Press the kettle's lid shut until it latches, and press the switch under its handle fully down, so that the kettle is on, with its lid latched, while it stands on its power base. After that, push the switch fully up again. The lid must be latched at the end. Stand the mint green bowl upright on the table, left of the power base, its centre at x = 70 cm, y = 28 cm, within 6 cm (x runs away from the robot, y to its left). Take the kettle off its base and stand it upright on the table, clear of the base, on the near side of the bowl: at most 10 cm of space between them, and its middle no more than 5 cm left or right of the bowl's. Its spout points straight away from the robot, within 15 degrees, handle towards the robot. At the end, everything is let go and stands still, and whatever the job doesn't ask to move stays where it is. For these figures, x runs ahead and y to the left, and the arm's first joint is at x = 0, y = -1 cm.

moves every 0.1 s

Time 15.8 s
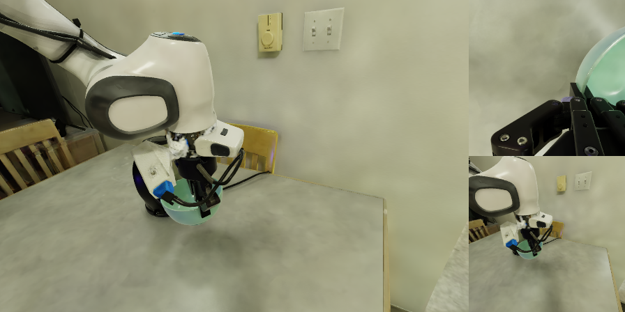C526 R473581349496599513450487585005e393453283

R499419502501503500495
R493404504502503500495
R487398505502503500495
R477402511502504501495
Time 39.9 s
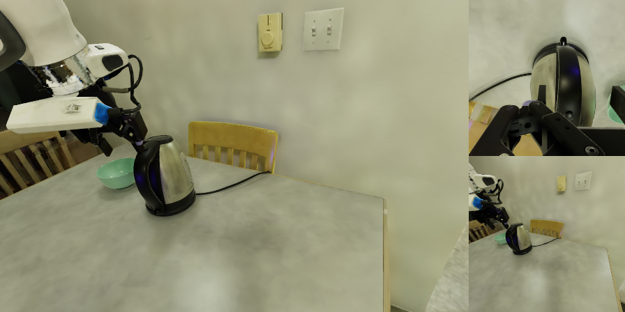C526 R433549364504593535400502507070e367437258

R506510573493499502500
R508522576494499503500
R510533571495499504500
R511538554497499504500
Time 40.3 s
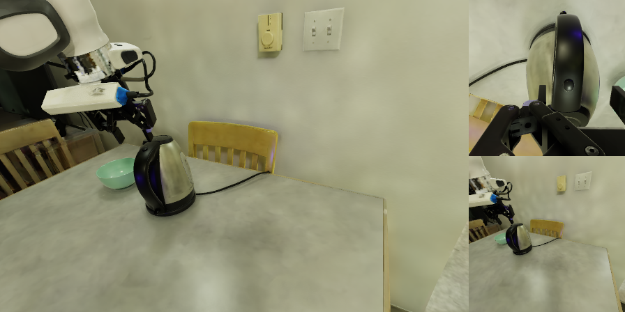C526 R433550381504595531400502507069e374440269

R510537539498499503500
R508530526
R506522519
R505514515
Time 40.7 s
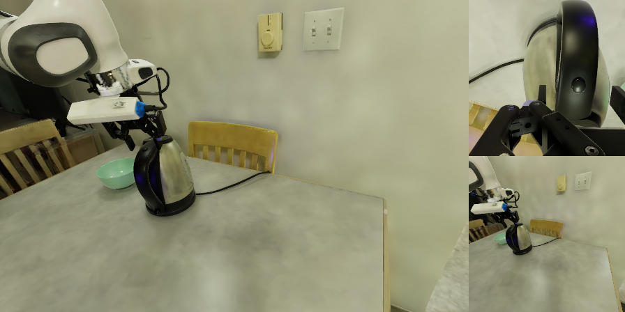C526 R434558386502596529400501506069e380444276

R504510512
R504508511
R504508511
R504508510
R503509510
R503509510
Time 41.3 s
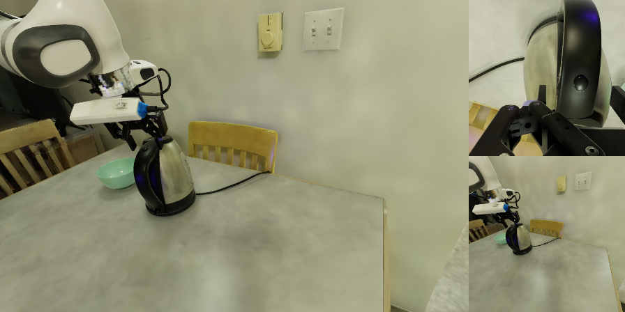C526 R434558388502596529400501506069e380445277

R502507508
R501505506
R500501503
hold
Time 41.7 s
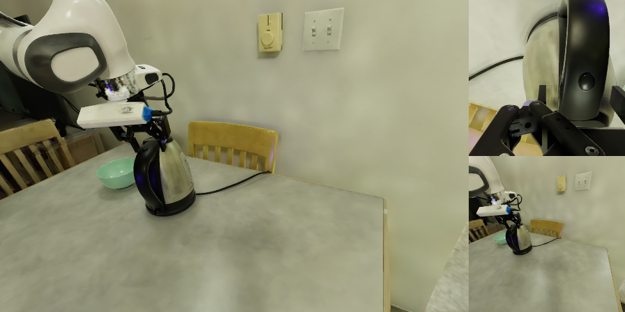C526 R435561390502596529400500506069e382446280

R500497498
R500497497
R500498496
R500498496
R499498496
R499498496
